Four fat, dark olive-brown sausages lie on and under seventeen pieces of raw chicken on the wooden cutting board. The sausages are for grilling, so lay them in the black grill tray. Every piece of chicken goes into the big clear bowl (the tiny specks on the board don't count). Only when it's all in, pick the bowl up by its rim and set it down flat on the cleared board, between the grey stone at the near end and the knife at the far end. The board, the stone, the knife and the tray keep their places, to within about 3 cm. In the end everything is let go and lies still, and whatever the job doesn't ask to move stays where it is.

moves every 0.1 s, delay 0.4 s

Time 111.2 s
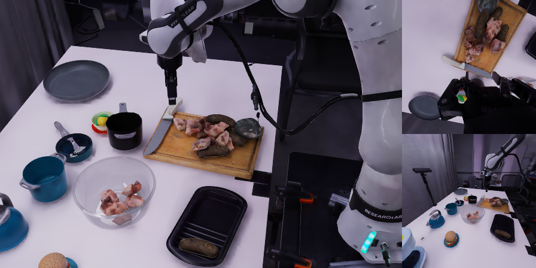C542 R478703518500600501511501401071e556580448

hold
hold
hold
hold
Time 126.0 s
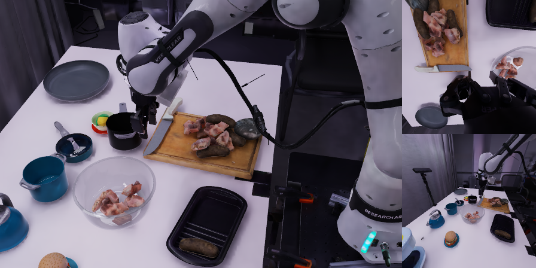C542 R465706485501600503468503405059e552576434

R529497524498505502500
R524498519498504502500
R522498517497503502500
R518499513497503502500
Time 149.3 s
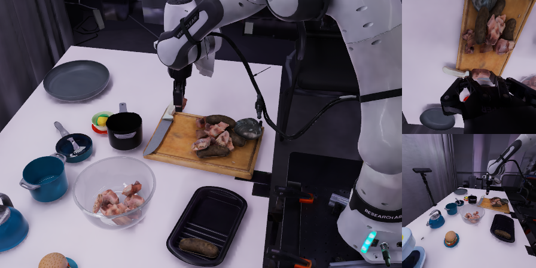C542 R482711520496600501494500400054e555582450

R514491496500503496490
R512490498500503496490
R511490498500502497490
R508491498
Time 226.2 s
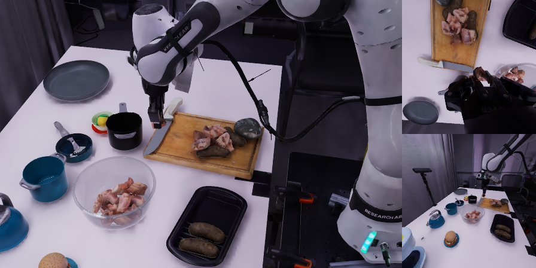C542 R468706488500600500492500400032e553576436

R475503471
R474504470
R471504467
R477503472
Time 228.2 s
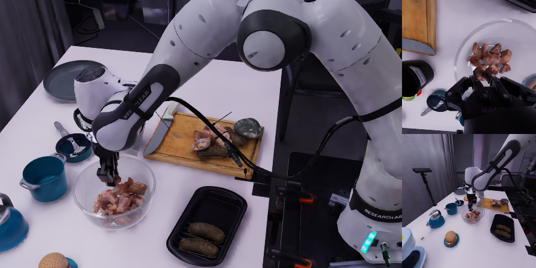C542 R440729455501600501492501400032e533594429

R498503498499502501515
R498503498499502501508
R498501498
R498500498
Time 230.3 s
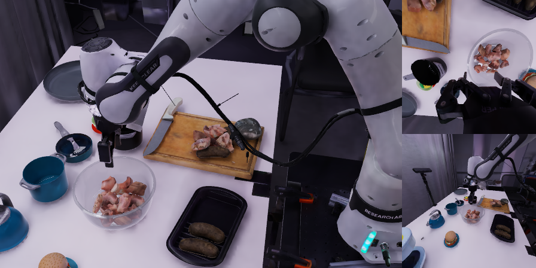C542 R444710464498600501492501400081e542584431

R549489523499492500500
R549489524499492501500
R549489523499492501500
R548489522499492501500
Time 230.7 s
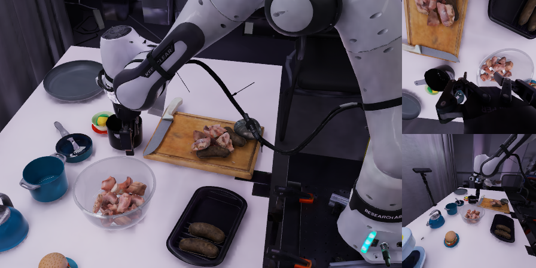C542 R457709473500600501499501400081e548579434

R548488522499492501500
R548488522499492501500
R547489521499492501500
R547489522499492501500
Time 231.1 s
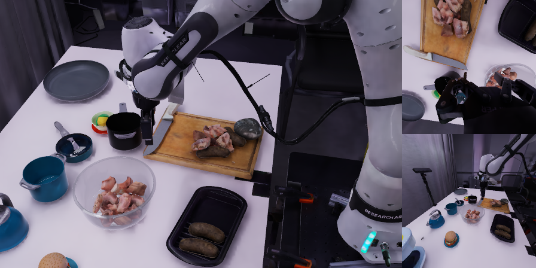C542 R468708482501600501504501400081e554575436

R547489522499492501500
R545490521499493501500
R535491513499494501500
R530491510499495501500
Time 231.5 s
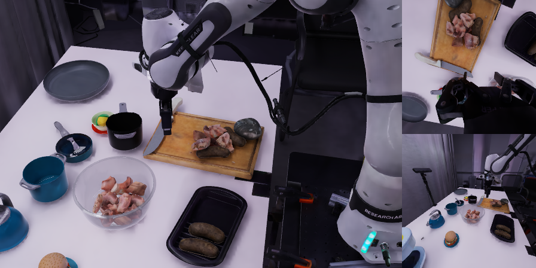C542 R479707491501600501511501401081e559572438

R526491507499495502500
R524492506499495502500
R523492505499496502500
R522492504498497502500
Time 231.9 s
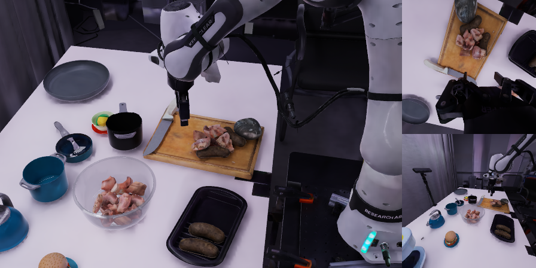C542 R489706499501600501515501401081e563571439

R519492502498497502500
R518492501499497501500
R517493501499497501500
R516493500499497501500
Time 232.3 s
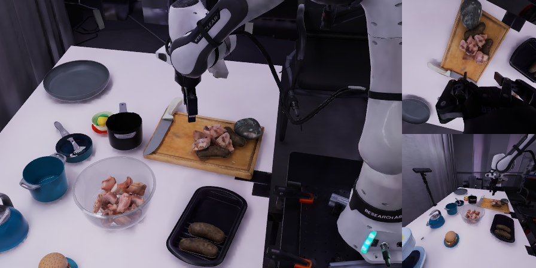C542 R493706502501600501518501402081e565570440

R516493500499497501500
R514493499
R512493498
R511493496
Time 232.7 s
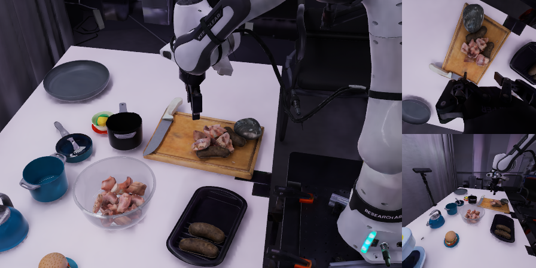C542 R496705504501600501519501402081e566569440

R510493495
R510493495
R510493495
R509494496
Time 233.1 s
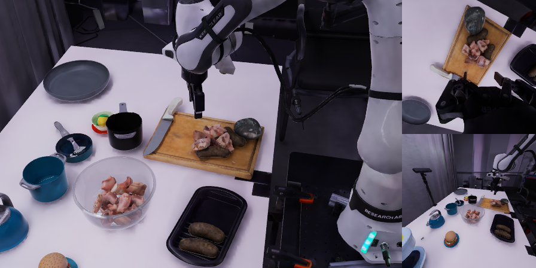C542 R497705505501600501520501402081e566569440

R506495496
R502497497
R499500498
R498502499
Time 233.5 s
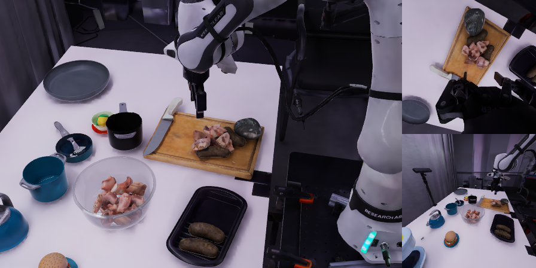C542 R499704504501600500521500402081e567568439

R498503501
R498502502
R498502502
R498502502
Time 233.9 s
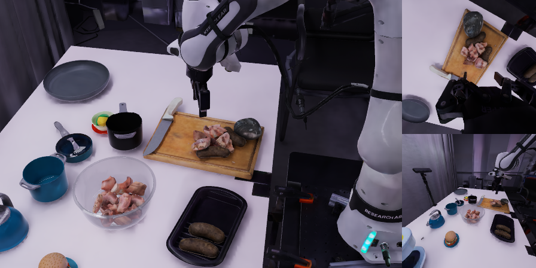C542 R500703503500600500522500402081e569567438

R498502502
R498502502
R498502502
R498502502
R498502502
R498501502
R498501502
R499500501
hold
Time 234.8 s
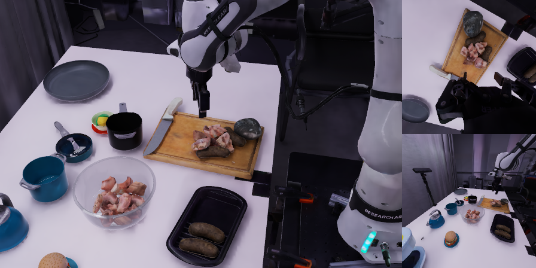C542 R500703503500600500522500402081e569567438

hold
hold
hold
R509510505500501500495
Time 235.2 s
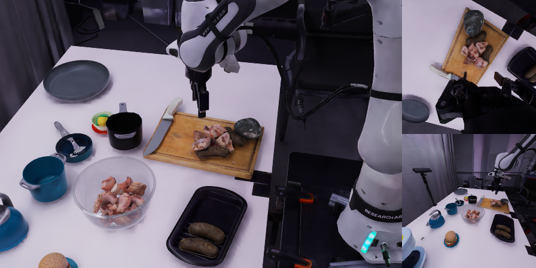C542 R499704504500600500522500402081e568568439

R517520510500500500495
R523531514
R526538514
R522543511
R517545507
R509546503
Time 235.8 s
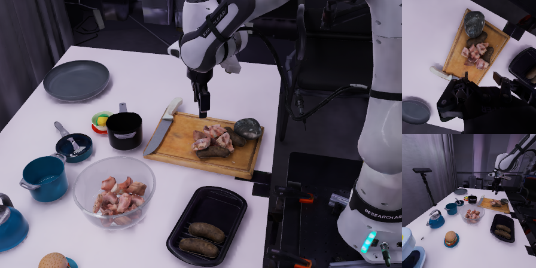C542 R502707506500600501521500402075e567569441

R505547500
R502541499
R500535500
R498524501
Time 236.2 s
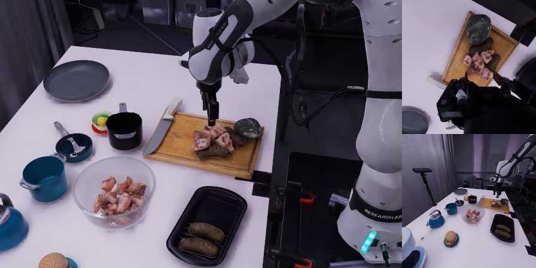C542 R507720509501600501521500402075e564574446

R496516502
R496508502
R496503501
R497501500
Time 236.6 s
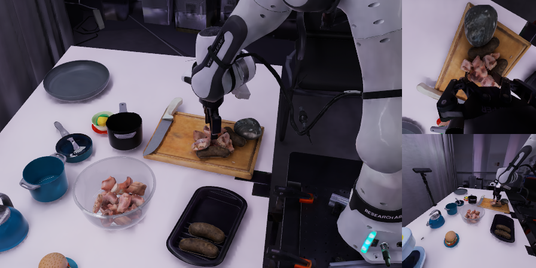C542 R509731509501600501521500402075e560579451

R498500500
R498500499499500501460
R499500499499500501460
R500500499499500501460
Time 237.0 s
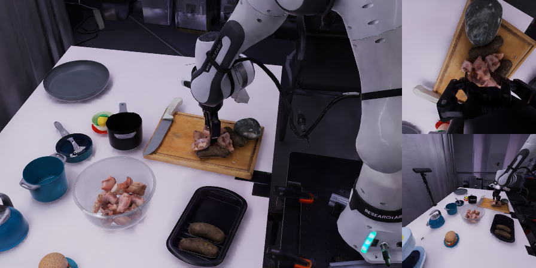C542 R508733509501600501521500402075e558581452

R500500499499500500460
R500500500500500500460
R501500500500500500460
R501501500500500500460
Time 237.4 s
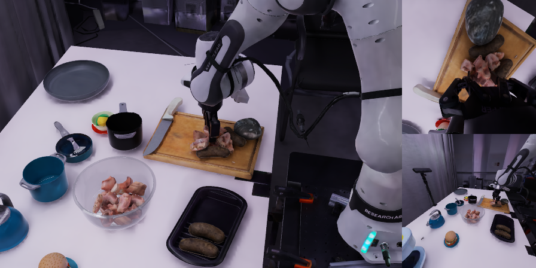C542 R508733509500600500521500402052e559581452

R501501500500500500460
R501500500500500500460
hold
hold
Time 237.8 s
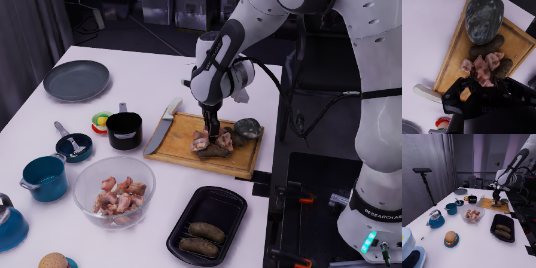C542 R508733509500600500521500402048e559581453

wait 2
R501493500
R501486500
R501470500
R501454499
R494438489
R488426478
R481435467
R477447458
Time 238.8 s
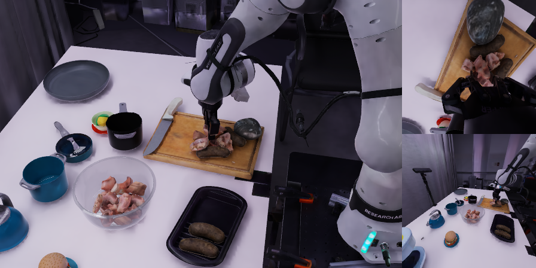C542 R507730511499600501521501402048e560579451

R478463455499502497490
R486476463499503497490
R490483470500503497490
R493487476500503497490
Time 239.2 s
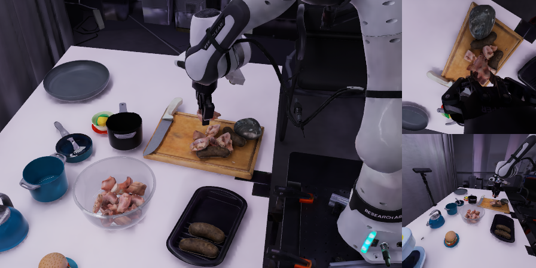C542 R500713507497600500523501403048e564573444

R494487478500503497490
R495487479500502497490
R496487481501502497490
R498487484501502497490
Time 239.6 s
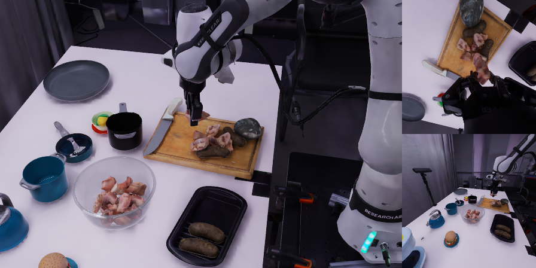C542 R493709498497600499523500403048e565570439

R499487486501502496490
R500487487501502496490
R500487487501502497490
R499487488501502497490
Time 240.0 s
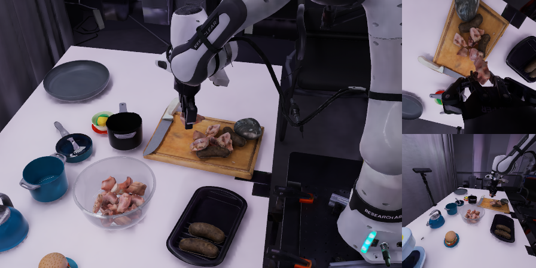C542 R490708494497600499523500403048e564569438

R501488490501503497490
R503489492501503497490
R504490494501502497490
R505490494501502496490
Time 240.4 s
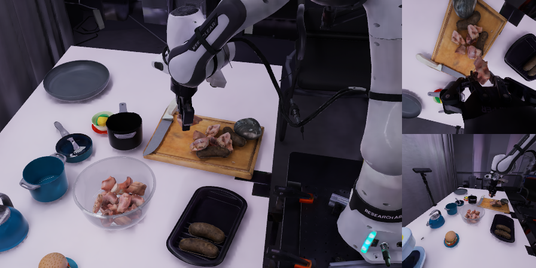C542 R488707492497600499523500403048e564569437

R505490495501502496490
R505490495501502497490
R503491496501502498490
R503493497
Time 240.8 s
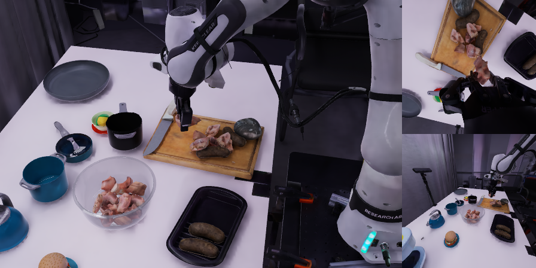C542 R487707491497600499523500403048e564569436

R504497499
R504500500
R504502500
R503503500
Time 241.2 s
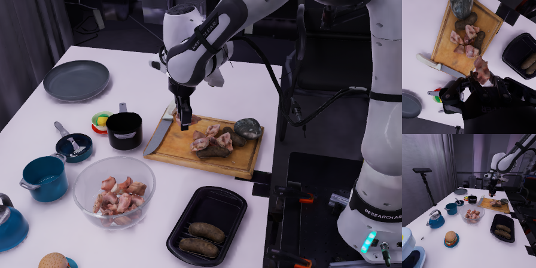C542 R488705490499600500522500402047e565568435

R501502500
hold
R498500501
R498500501
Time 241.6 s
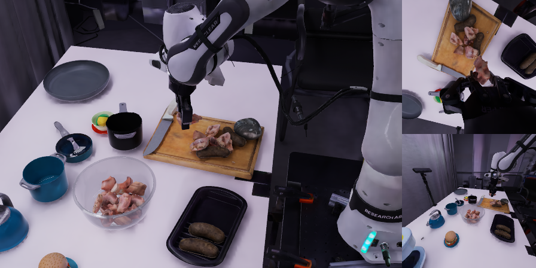C542 R489704489500600500521500402047e565568435

R498500501
R498500501
R498500501
R498500501
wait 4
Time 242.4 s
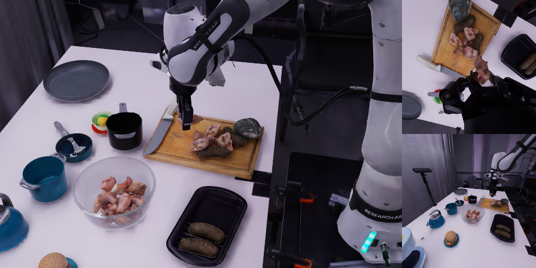C542 R489705489500600500521500402047e565568435

hold
R488501491500502500490
R476502482500505500490
R473503480499505500490
R466504477499506500490
R463506477499506499490
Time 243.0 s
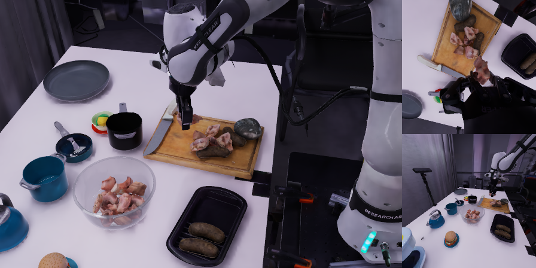C542 R488704489500600500521500402047e565568434

R458508476499507499490
R467508482499505498490
R467509481499505498490
R466509480498506497490
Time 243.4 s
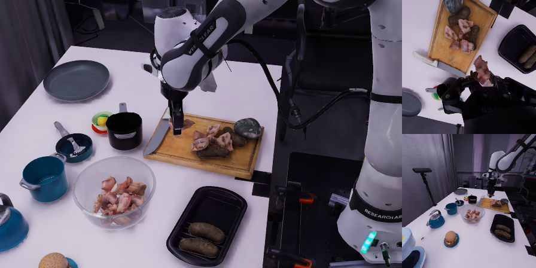C542 R481704482498600501517501401047e563568433

R461509477498507497490
R469508482498505497490
R467508481499505497490
R466509480499506497490
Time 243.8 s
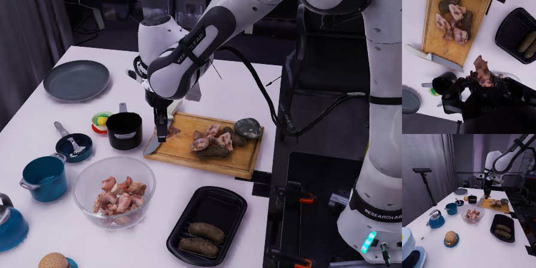C542 R471705475497600501512502401047e559570431

R461509477499507497490
R469508482498505497490
R468513481498505497490
R467517481498506497490
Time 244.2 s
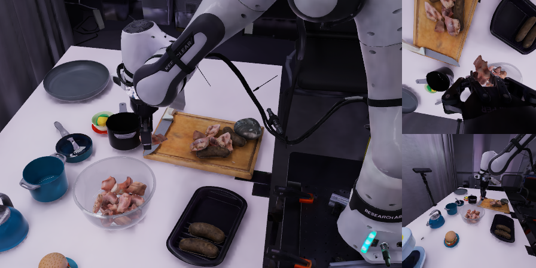C542 R462705469498600501508501400047e554573430

R462520477498507497490
R470518482499505497490
R473527484499505497490
R476535487499505497490
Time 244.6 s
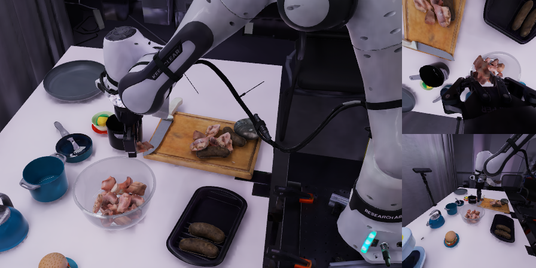C542 R453706462498600501503501400047e549577429

R476542488499505497490
R479550492499504498490
R482555495499503498490
R486548500
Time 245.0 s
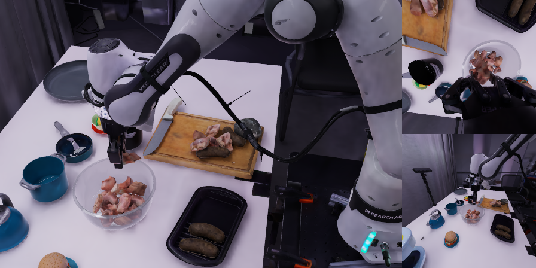C542 R446711456498600501499501400047e543582428

R489539502
R490524503
R491513503
R492507503500501500516
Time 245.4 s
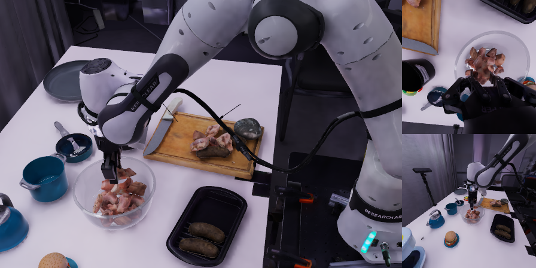C542 R443724453500600500497500400047e537589429

R493505503500501500516
R495506502500501500516
R497506501500501500509
R498506501
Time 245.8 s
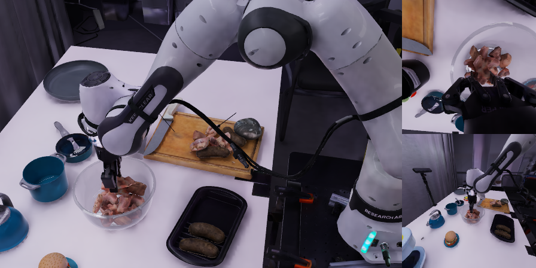C542 R442729453500600500497500400047e534594430

R499504500
R499502500
hold
hold
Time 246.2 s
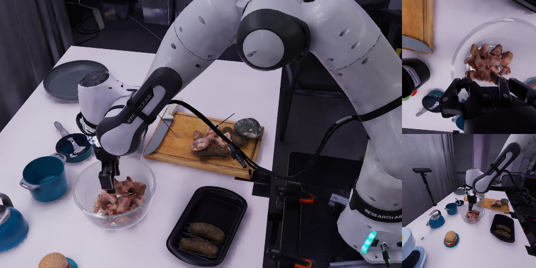C542 R440730453500600500496500400063e533594430

hold
hold
R502484500
R502469500
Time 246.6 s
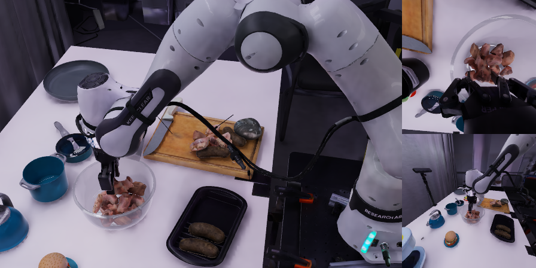C542 R440730454500600500496500400063e534594430

R508451508500504499490
R515436514499507499490
R524439522499512498492
R532449527499516498500
R538463527499518498500
R541476528498519498500
R541484528497519499500
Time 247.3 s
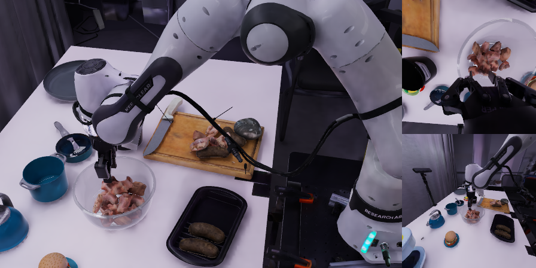C542 R439717458498600501490501400052e537590430

R540488528497519499500
R540489529497519499500
R539489529498520500500
R537488528498520500500
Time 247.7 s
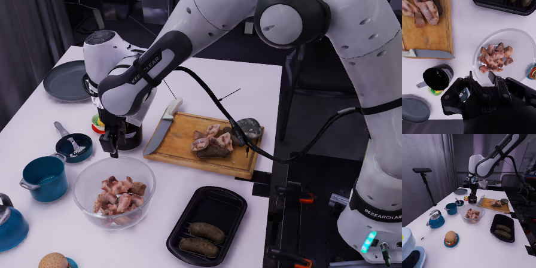C542 R446709470499600502473502404052e543584432

R536488528498520500500
R535488528498520501500
R533489526498518501500
R527491516498514501500
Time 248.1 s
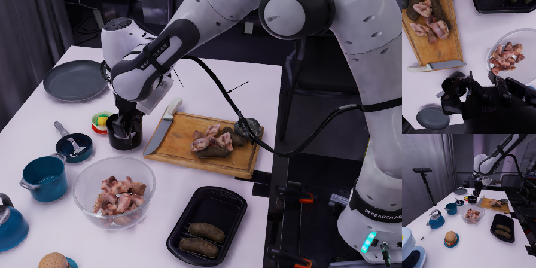C542 R455708482500600502455502411052e546581435

R523491512498512501500
R520492508498511501500
R519492507498510501500
R518492506498509501500
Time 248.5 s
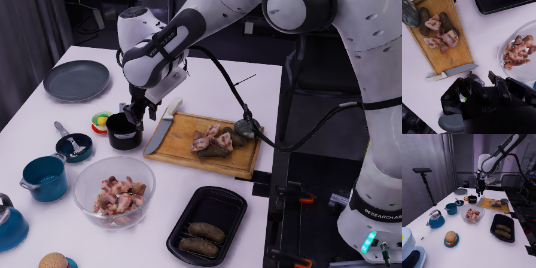C542 R463706493501600502440502420052e549580437

R516492504497508501500
R515492501497507501500
R514492500497506501500
R514492499498505501500
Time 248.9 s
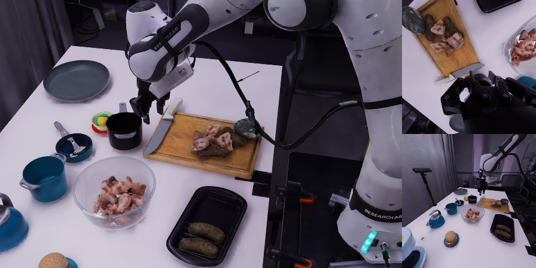C542 R467706498501600502433502426052e550579438

R513492499498505501500
R513493498498505501500
R511493496497504501500
R510493493497503501500
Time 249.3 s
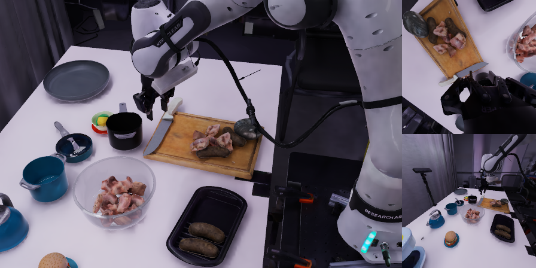C542 R469705501500600502429502429052e550579439

R509493492497502501500
R508493491498502500500
R508493491
R508494491
